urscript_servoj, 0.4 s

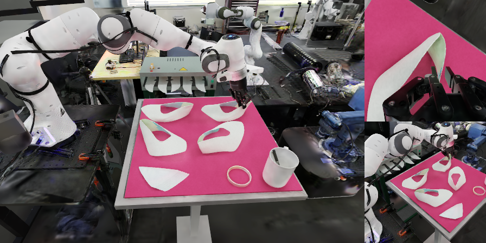R joints 25 71 -31 -54 34 135 143, 853 125 75, 32 1 -95, 51 -84 16, 22. Camera 531 -680 632, 2 78 -63, 100 -4 0
servoj([0.4424, 1.2369, -0.5456, -0.9395, 0.5998, 2.3542, 2.4955])
rq_move(191)

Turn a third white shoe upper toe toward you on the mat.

servoj([0.5211, 1.0077, -0.6024, -1.1901, 0.5258, 2.2411, 2.4025])
